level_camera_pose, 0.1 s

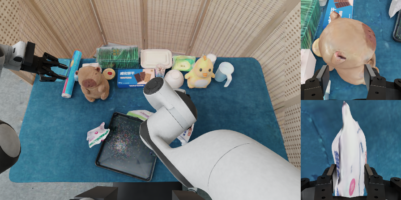R 143 728 152, 42 89 -18, 82 -45 -35, 34. L -407 665 390, 70 71 8, 12 0 -99, 45. Camera 869, 0 94 35, 100 0 0
R536682288542589482582455465034 L398666347570571508512500401045

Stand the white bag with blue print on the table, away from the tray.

R536682288542589482582455466034
